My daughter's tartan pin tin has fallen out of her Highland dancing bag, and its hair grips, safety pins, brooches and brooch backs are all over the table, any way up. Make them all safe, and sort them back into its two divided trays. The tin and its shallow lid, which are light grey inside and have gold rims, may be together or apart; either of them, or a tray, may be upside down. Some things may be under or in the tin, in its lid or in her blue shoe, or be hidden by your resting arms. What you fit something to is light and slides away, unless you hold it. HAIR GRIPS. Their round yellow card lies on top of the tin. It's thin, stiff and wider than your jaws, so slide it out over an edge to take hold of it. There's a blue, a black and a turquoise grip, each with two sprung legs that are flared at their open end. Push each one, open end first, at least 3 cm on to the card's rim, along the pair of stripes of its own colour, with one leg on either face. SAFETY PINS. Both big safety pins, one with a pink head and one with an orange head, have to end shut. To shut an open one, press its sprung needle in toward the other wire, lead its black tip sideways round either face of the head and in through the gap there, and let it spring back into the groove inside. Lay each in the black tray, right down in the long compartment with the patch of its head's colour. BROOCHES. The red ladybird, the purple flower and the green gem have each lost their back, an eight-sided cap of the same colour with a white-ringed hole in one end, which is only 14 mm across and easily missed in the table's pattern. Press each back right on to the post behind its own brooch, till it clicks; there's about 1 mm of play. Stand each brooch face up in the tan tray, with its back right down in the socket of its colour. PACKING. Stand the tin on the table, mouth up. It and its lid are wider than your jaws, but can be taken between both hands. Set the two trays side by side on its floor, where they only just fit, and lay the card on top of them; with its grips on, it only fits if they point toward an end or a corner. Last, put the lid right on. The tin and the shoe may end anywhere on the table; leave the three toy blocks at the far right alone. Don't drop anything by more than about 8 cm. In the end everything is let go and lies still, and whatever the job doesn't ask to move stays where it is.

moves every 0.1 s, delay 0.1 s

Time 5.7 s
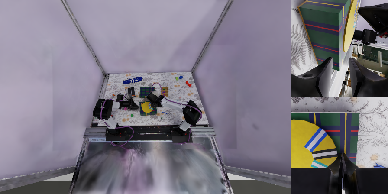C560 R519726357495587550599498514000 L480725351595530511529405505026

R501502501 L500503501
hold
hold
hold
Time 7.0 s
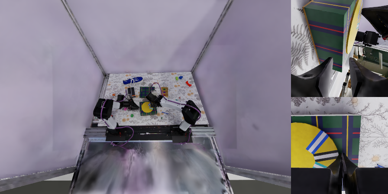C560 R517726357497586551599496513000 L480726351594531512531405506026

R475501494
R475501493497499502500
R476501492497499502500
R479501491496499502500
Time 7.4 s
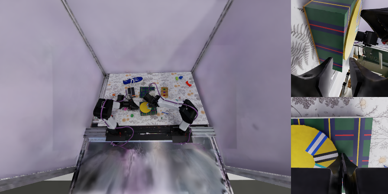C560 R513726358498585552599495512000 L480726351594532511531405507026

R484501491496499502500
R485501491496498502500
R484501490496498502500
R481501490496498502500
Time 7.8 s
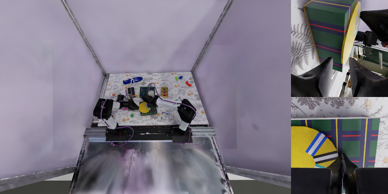C560 R511726358498585553599495512000 L480727351594532511531405507026

R481501490496498502500
R484501490496498502500
R488501491496498502500
R489501491496498502500
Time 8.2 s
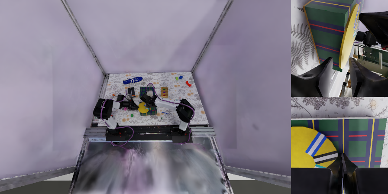C560 R508726358498585553599495512000 L480726351594532511531405507026

R490501491496498502500
R490501491496498502500
R491501491496498502500
R494501493497498502500
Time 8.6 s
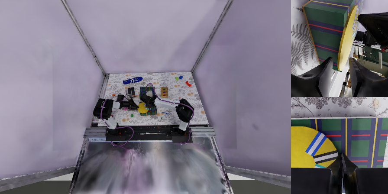C560 R507726357498585552599495512000 L480726351594531511531405506026

R496501494497499501500
R497501495
R498501495
R500501497
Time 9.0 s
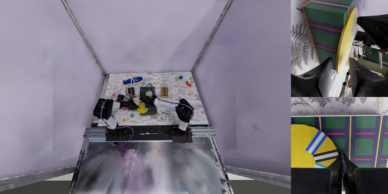C560 R506726356496586551599497513000 L480726351594531511531405506026

R501501498
R501501498
R501501498
R502501499
R502501499
R502501499
R502501499
R502501499
R502501499
R502501499
R510491501 L499499500501500500490
R518481503 L497498501501499500490
R527471504 L497497501501499500492
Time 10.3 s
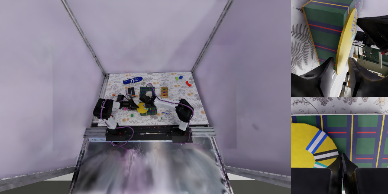C560 R506726355495587549599498513000 L480726351594531511531405506017

R531463506 L497497500
R530458511505501501500 L497496500
R525460512507500501500 L497495500
R518469512507500500500 L498495500
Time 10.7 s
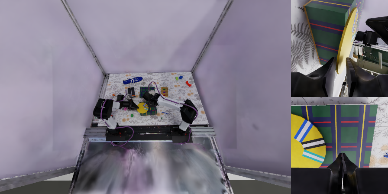C560 R513720353496590544599498513000 L479727351594532511531405507016

R512477512507499500500 L498490501502500499484
R507481514507500500500 L499485501502500499484
R504481515508500501500 L499482502502500499491
R503481516509500502500 L498487501501499502494
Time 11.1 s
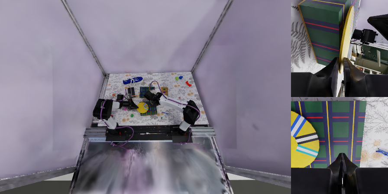C560 R516718352497590542599497513000 L479724351595529510528404505006

R502480517509500502500 L498493500499498503500
R502480517509500502500 L497496499499497504500
R501481516509501502500 L497496499499497504500
R499484514508501502500 L497495500500497504500
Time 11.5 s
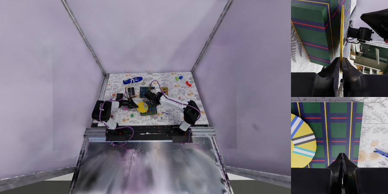C560 R517716354497590544599496514000 L480719350596528509527404505003

R498490510506501502500 L498497501500497504498
R498496506504501501500 L498498503501497503498
R499500503 L498499504502497503498
L498499504502497502498
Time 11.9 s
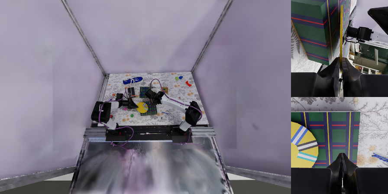C560 R516713356496587549599497513000 L479719350595529509528404507003

R500502499 L498498504502498502498
R500503498 L498499504502498502498
R500503498 L498499504502498502498
R500503498 L499499503502498502498
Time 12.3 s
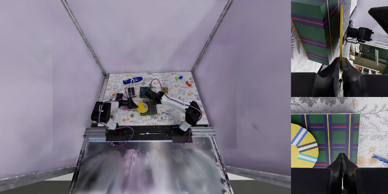C560 R516713357496586550599497513000 L479719350595529510529404507003

R500503498 L499499502
R500503498
R500503498
R501503498
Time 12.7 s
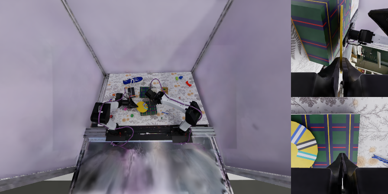C560 R516713357496586550599497513000 L479718351594531512530405505003

R501503498
R501503498
R501503498
R508498495500493500540
R514494493502486501540 L500500500
R520493489503479502540
R522489490505475505540
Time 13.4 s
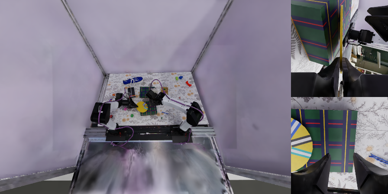C560 R520713354493586550598497520042 L479718351594531512531405506003

R520494491506472505540
R518500490506471505528
R517505490506469504506
R516507490505469504500
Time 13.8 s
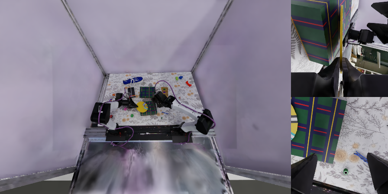C560 R530713350478584550591500540083 L479718351594531512531405506003

R515508490506468505500
R515508490506468505500
R515511488507467505500
R514511488507467505500
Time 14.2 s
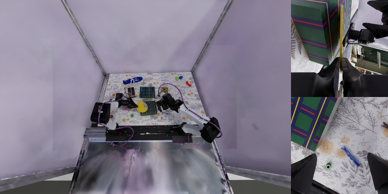C560 R538716348466581547582500558083 L479718351594531512531405505003

R513514487507466506500
R512515487507466506500
R511516487507466506500
R507515487507467506500
